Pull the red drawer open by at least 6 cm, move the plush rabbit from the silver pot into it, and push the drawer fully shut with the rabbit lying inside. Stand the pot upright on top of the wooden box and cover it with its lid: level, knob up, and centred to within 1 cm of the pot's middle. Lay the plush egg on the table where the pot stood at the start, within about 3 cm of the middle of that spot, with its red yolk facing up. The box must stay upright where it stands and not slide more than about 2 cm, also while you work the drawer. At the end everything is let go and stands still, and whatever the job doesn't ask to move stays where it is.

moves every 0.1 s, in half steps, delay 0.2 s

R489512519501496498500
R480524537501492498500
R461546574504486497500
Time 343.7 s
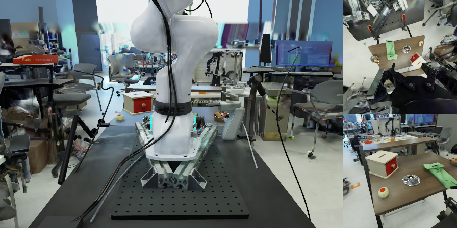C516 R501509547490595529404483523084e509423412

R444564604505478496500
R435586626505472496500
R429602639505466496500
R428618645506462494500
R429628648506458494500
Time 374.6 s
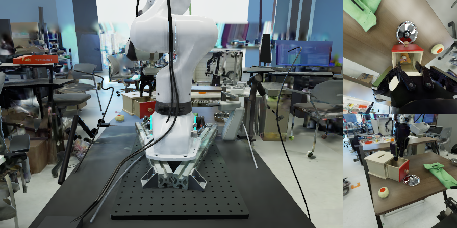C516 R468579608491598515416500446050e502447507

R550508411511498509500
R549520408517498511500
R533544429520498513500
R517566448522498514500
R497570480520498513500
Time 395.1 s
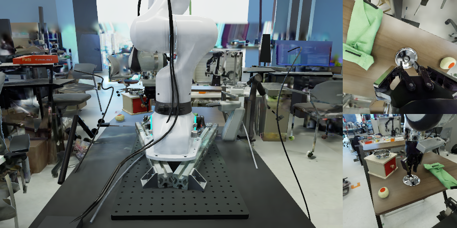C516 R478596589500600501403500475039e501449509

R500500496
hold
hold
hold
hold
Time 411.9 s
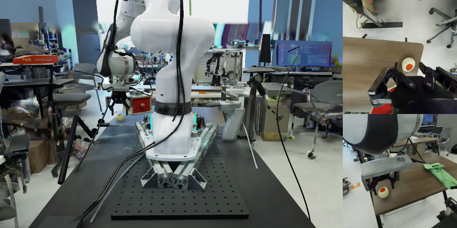C516 R435601579500600499400500501070e481456507

R493532521
R493530521
R493526521
R493520521
R493518521
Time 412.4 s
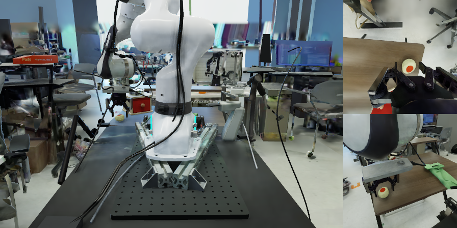C516 R435603579499600499400499501070e480457508

R495516518502500497460
R498512512502498497460
R499506506501498498460
R499502502501500498460
R503498499501500498460
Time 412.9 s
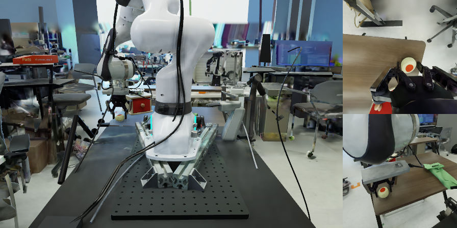C516 R434605581500600500400500501054e479460509

R505496498501500498460
R504496497499500497462
R504496497498500499462
R504496497498500499462
R504496497
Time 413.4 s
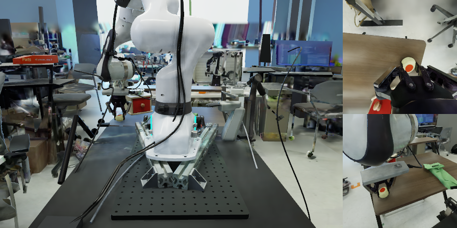C516 R434606582500600500400500500038e478461510

R504496497
R504496497
R502496497
R502496497
R502496497
R501496498
R501496498
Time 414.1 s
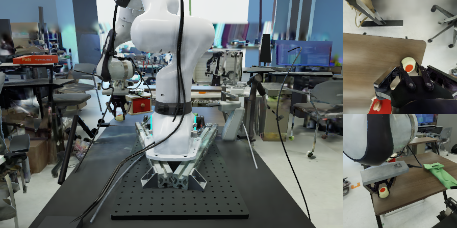C516 R434606582501600500400501500038e479461510

R499496497
hold
hold
hold
hold
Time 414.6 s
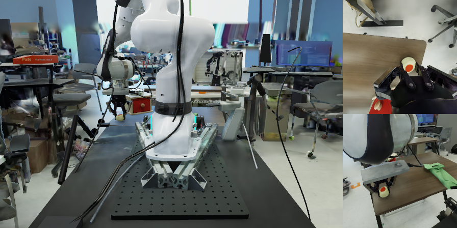C516 R434605582501600500400501500038e479460509

hold
R501470498
R504438497
R520392497
R537356495
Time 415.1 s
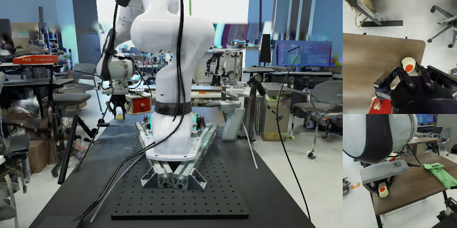C516 R434604582501600500400501500038e480459509

R585378492
R625412489
R664470486
R685514484
R692526488
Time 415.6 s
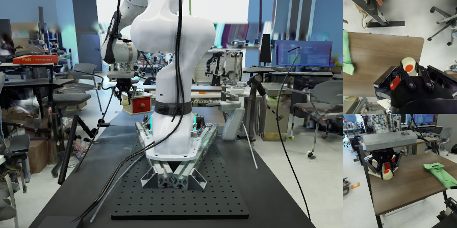C516 R445584584502600500400502502038e487446503

R691524494502496505490
R682510498504496505490
R674500503506496506490
R667494504506496506490
R665494504506496506490
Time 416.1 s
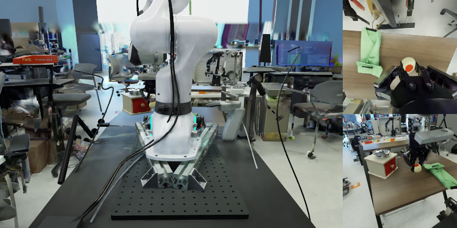C516 R484588583503600497400503502038e502442502

R664496506506496506490
R665498507506496506490
R666500510507496504490
R667500513507496504490
R667500517507496504490
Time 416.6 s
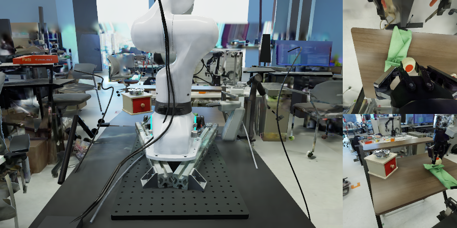C516 R515587583502600497400502502038e515440501

R668500523505496503490
R664504527505498503490
R661510528
R644516530503496504490
R629520531503496504490
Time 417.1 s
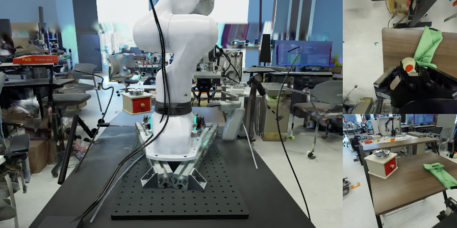C516 R552585582502600499400502502038e528441499

R598524529503496504490
R572528531503496504490
R535552528503496504490
R508572527503496504490
R490590526503496504490
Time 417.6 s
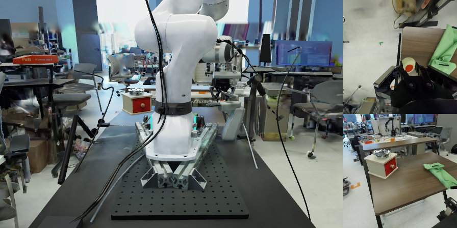C516 R573586582502600499400502502038e537446500

R483598527503496502490
R488588530506496501490
R494574531506498501490
R503556531506498501490
R508544532507498499490
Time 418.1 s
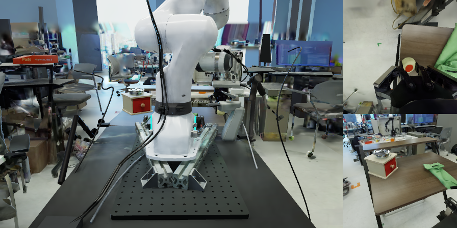C516 R571598581500600497400500501038e539452504

R509532530507498499490
R509524530507498499490
R508518527507498499490
R508516527507498499490
R507516524507498499490
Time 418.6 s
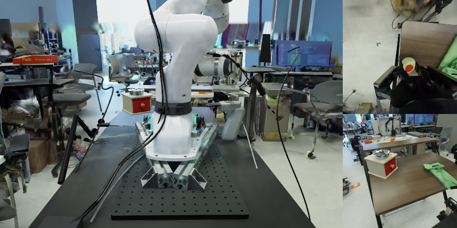C516 R571603582500600497400500501038e539456507

R505516524507498499490
R505516519
R505514512
R505508507
R503502504
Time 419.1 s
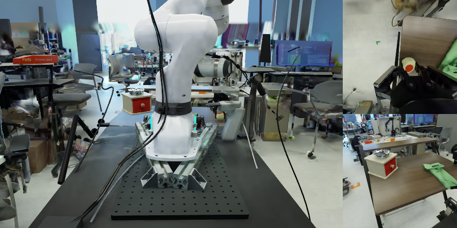C516 R571604584500600499400500501038e539457508

hold
R501496498
R499496497
R499496497
R497496496
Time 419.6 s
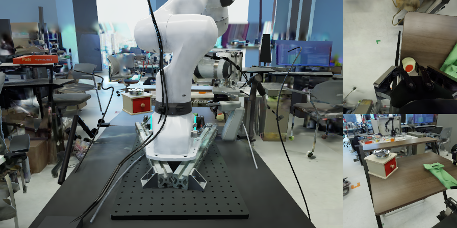C516 R572605586501600500400501500038e539459509

R497496496
R497496496
R497496496
R497496496
R497496496
R497496496
R497496496
R497496496
R497496496
R497498496
R498498495
R497500496
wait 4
R500500500500502500531
R500500500500502500531
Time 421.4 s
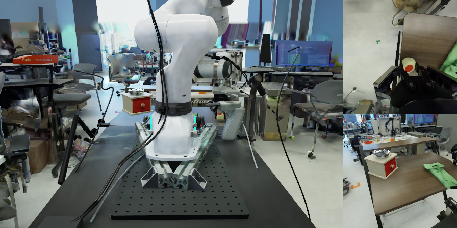C516 R572605585500600500400500500038e539458508

R500500500500502500531
R500500500500500500523
R500500500500500500515
R500500500500500500506
hold
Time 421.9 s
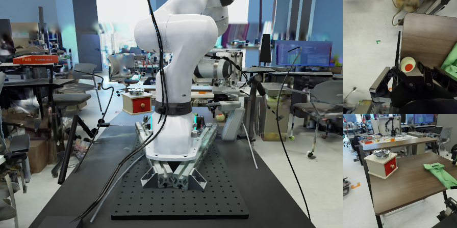C516 R572605585500600500400500500065e539458508

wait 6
R500482500
R500466500
R500436500
R499414497
R497392494499500502508
R495378493499500502508
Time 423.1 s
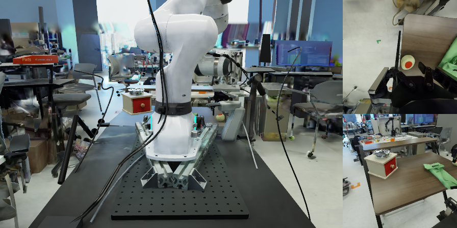C516 R572602586501600501400501500068e539457507

R494378490499500502512
R494384490499500502506
R494410490499500502507
R494432490
R496464491
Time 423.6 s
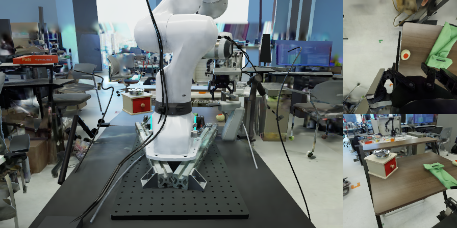C516 R572581587501600501400501500082e535444499

R495488493
R497500496
R499506497
hold
hold
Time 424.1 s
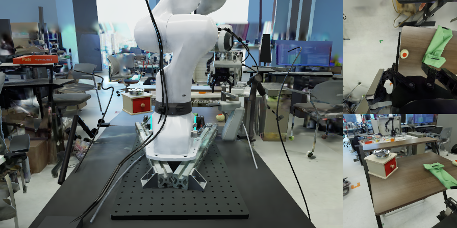C516 R572572585501600501400501500084e533439495

hold
hold
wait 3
R501502503
R500502504
R500502504
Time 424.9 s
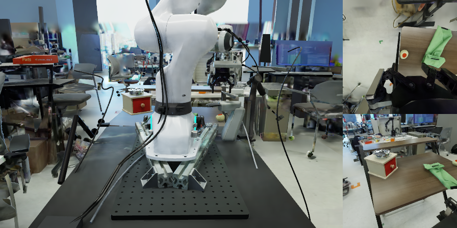C516 R572572585500600500400500500084e533440495

R501502503
R503502504
R503502504
R503502504
hold
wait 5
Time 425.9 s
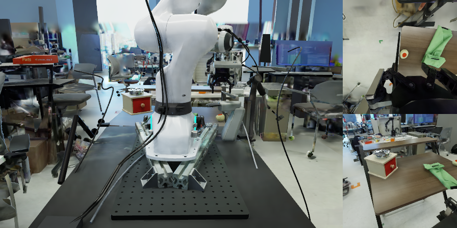C516 R572573585500600500400500500084e534440495

hold
hold
hold
hold
hold
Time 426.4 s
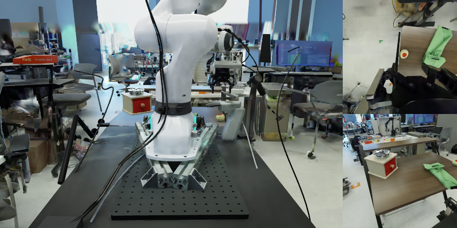C516 R572573586500600500400500500084e534440495

hold
hold
hold
hold
hold
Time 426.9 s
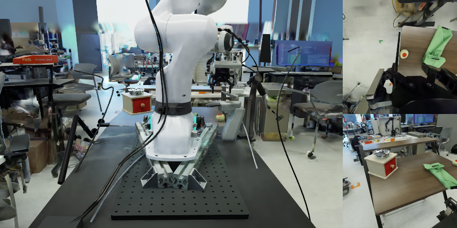C516 R572573586500600500400500500084e534440495

done
